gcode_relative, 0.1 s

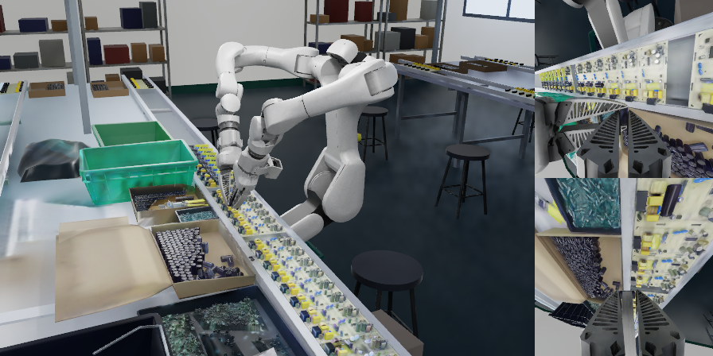R 450 158 141, 13 62 -78, -98 -1 -17, 34. L 451 167 140, 15 -52 -84, 9 86 -51, 16. Camera 906 1753 826, -32 -88 -34, -94 34 0

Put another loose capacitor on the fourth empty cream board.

T1 G91 G1 X0.0 Y0.0 Z0.0 A0.0 B0.0 C0.0 S29.8
T2 G91 G1 X0.0 Y0.0 Z0.0 A0.0 B0.0 C0.0 S29.8
